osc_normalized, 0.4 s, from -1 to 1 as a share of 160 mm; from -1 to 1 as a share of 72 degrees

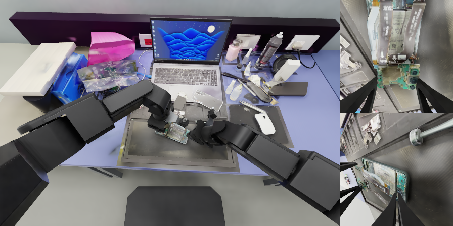R 450 -51 38, 26 59 -76, -30 -70 -65, 2. L 495 60 47, 0 0 -100, -92 39 0, 59. Base. Camera 218 27 616, 50 0 -86, 0 -100 0

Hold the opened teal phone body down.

[0.000, -0.002, -0.002, 0.000, 0.000, 0.000, 0.96, 0.008, 0.023, -0.023, 0.005, 0.004, 0.005, -0.08, 0.000, 0.000, 0.000]
